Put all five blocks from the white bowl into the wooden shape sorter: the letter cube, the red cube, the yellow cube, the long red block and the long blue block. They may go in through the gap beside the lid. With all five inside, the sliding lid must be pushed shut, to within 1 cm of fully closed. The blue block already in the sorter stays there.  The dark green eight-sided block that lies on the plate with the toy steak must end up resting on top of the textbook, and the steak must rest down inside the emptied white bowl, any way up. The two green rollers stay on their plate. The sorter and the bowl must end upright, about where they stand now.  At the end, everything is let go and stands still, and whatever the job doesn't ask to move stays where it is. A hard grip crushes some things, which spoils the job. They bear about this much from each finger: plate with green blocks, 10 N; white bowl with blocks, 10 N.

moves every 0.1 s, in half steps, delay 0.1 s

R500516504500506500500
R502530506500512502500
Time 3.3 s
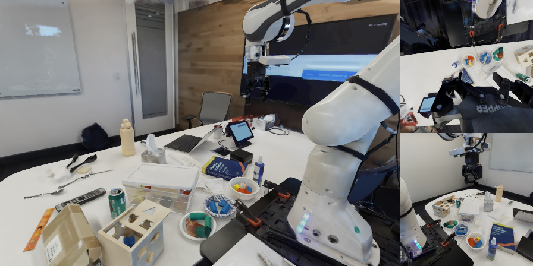C519 R560536451511599496415507448087e606449348

R503556512498522504500
R505576518498532504500
R507592522496538506500
R507598522496542506500
R507600524494544506500
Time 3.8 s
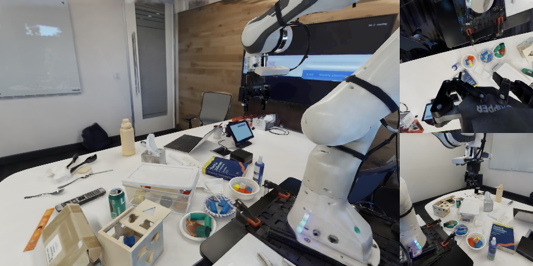C519 R561549454508600494408505462087e603448353

R505598524494544504500
R505598524494544504500
R505598524494546504500
R505598524494546504500
R507598524494546504500
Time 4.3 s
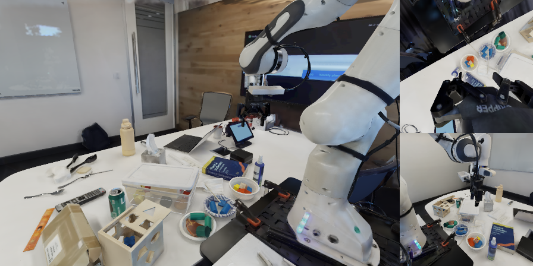C519 R561567457503599489401502487087e596446365

R507598526494546502463
R507600526492546502463
R507600526492546500466
R507600528492546500477
R507600530492546500487
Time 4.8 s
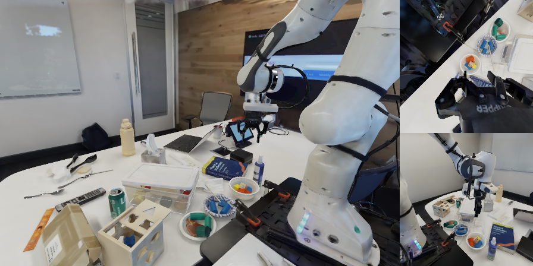C519 R562585460498599485401500514053e589447380

R508598534490546498500
R508598538490546498500
R508598540490548498500
R508600540490548496500
R510602540488548497500
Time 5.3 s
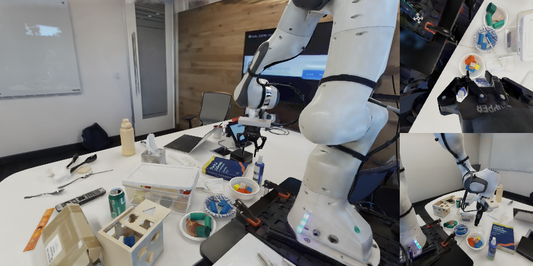C519 R563601463493598481407501537050e582451395

R508600538488544497500
R504592536490540496500
R499576532492534498500
R493564526494526498500
R491552522496520500500
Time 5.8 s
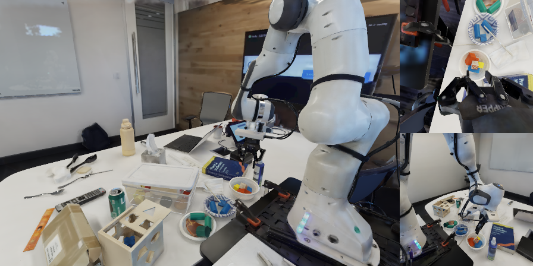C519 R565617466490597477419505558050e575460411

R491542518496516500500
R493536514498512500500
R493530514498510500500
R493522512498510502500
R493520512500508502500
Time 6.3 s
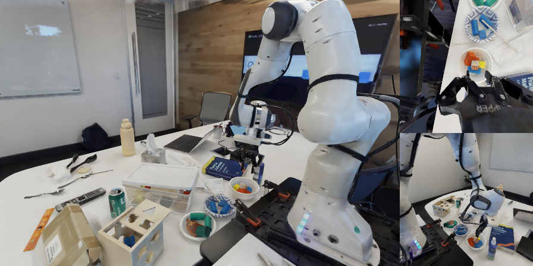C519 R565625467490596476422508562050e572465417

R492520510500508502500
R492520510
R492518508
R492514510
R492508510
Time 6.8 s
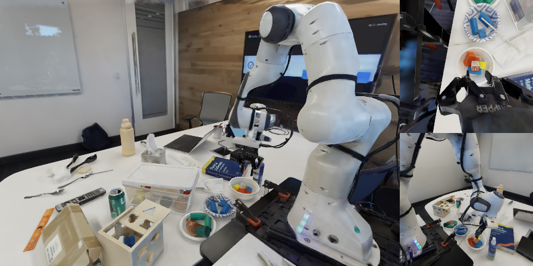C519 R565628467489596476424508564050e572466419

R493504512
R495502512
R495502512
R494502510
R494502508
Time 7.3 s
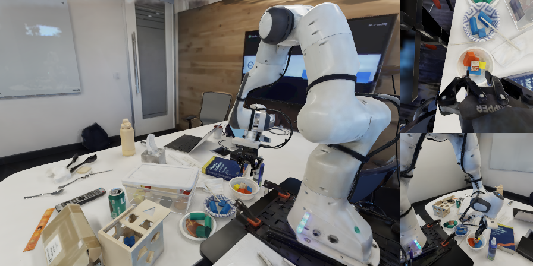C519 R564628467489596476424507565050e572467420

R496502506
R498502504
hold
hold
hold
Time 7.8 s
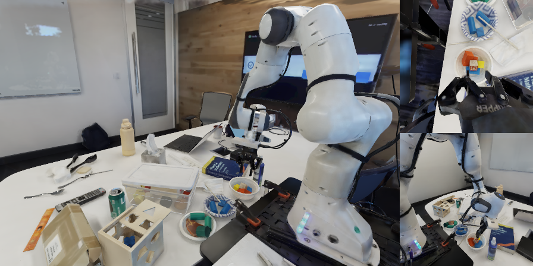C519 R564629468488596476425507565050e572468421

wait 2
R498514494
R496528490498498498500
R495544486
R495554488
R498548492
R500544496
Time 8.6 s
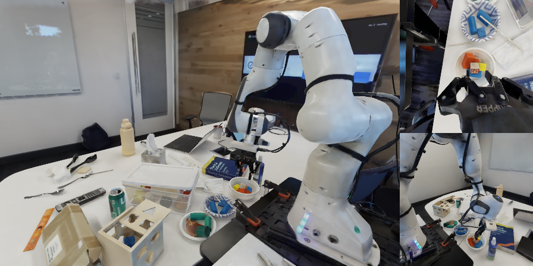C519 R563635466489596475425509566050e571471423

R500536498
R500530500
R500526500
R502522500
R502520500
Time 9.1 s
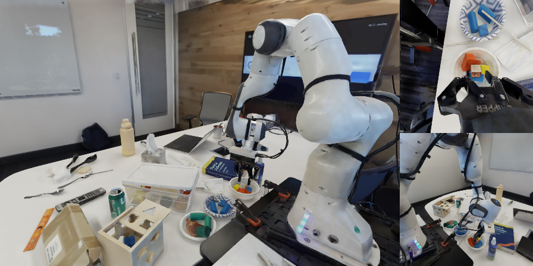C519 R562640464489596474425509566050e570475427

R502520500
R502518500
R502514502
R502508502
R502504504
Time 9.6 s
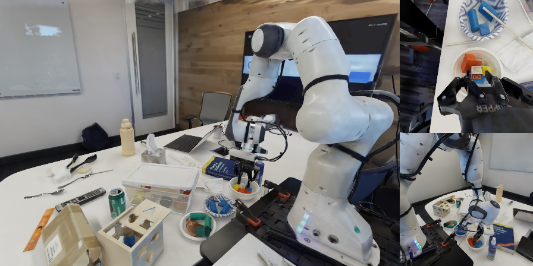C519 R562643464489596474425509566050e569477428

R504502504
R504502504
R504502502
hold
hold
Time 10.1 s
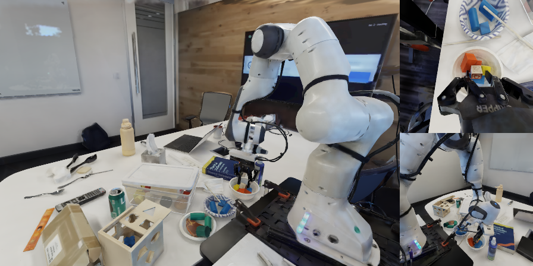C519 R562643464489596475425508565050e569478429

hold
hold
hold
R500498500500500500460
R500498500500500500460
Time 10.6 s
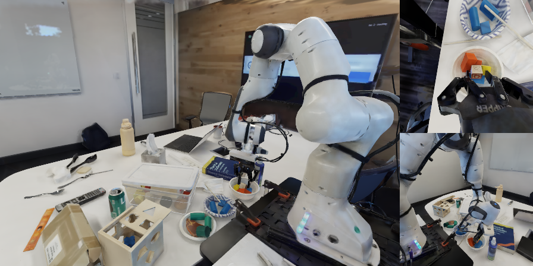C519 R562644464489596475424508565046e569478429

R500498500500500500460
R500498500500500500464
R500498500500500500471
R500498500500500500471
R502484500500500500471
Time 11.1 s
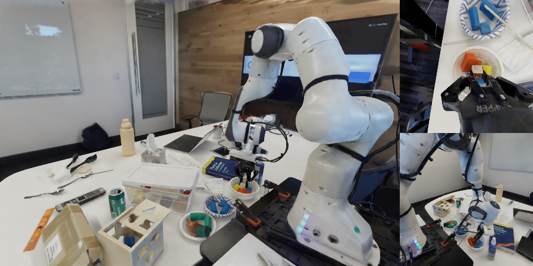C519 R562644464489596475424508565029e569477428

R504468500
R508448500
R510432500
R514416491
R513406483
R498402466498498496490
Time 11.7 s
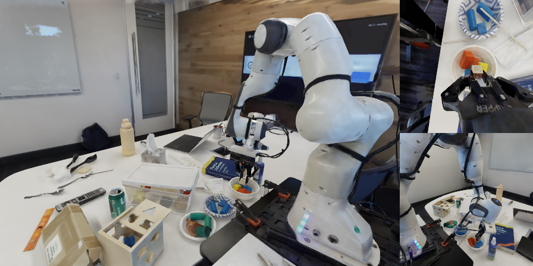C519 R563637467488597477424506565029e571473425

R480400451500496494490
R457420430500496494490
R440438417500496494490
R434454411500498494490
R432464415502498494490
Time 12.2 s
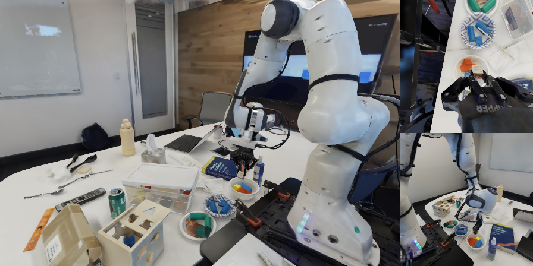C519 R555624460489597478422505562029e570463414

R432470419506500494490
R433472423506500494490
R431472423506500496490
R431472425506500496490
R431472425506502498490
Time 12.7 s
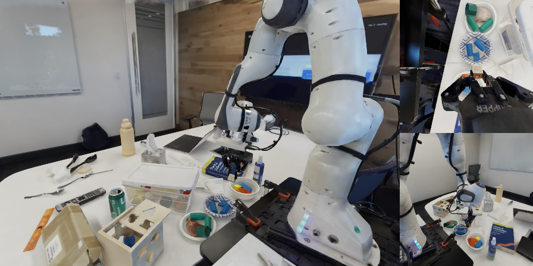C519 R542622449491598480420505559029e566459406

R431472425506502498490
R431472425506502498490
R431472427506502498490
R431474427506502498490
R431474427506502498490
